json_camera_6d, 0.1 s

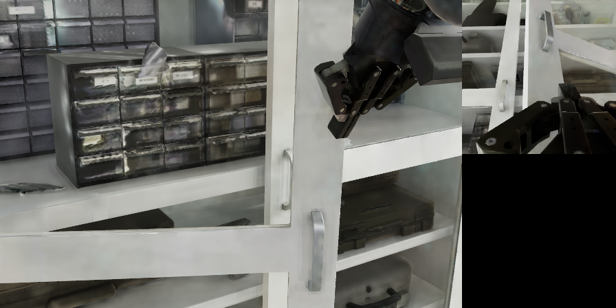R 123 -33 641, -27 67 69, -88 12 -47, 4. Camera 545, 0 -95 -31
{"arm": {"position": [0.123, -0.033, 0.641], "rotation": [0.400, 0.729, -0.556, -0.875, 0.124, -0.467], "gripper": 0.004}}

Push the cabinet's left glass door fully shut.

{"arm": {"position": [0.115, -0.049, 0.683], "rotation": [0.369, 0.796, -0.479, -0.884, 0.142, -0.445], "gripper": 0.000}}
